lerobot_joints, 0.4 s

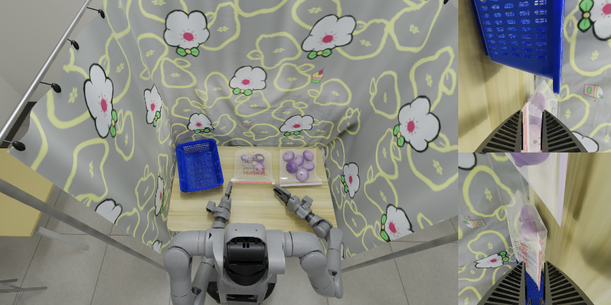R joints -102 -23 24 -94 114 -60 4, 410 -214 77, 74 64 -20, -28 3 -96, 26. L joints 116 0 15 -118 -81 -1 -4, 432 59 74, 95 -22 -22, 22 -1 97, 27. Camera -179 38 1428, 53 2 -85, 1 -100 -2
{"right_j1.pos": -102.5, "right_j2.pos": -22.6, "right_j3.pos": 23.9, "right_j4.pos": -94.4, "right_j5.pos": 114.2, "right_j6.pos": -60.3, "right_j7.pos": 4.4, "right_grip.pos": 22, "left_j1.pos": 116.0, "left_j2.pos": -0.2, "left_j3.pos": 15.3, "left_j4.pos": -118.0, "left_j5.pos": -80.9, "left_j6.pos": -1.4, "left_j7.pos": -3.7, "left_grip.pos": 23}

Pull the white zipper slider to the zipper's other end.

{"done": true}
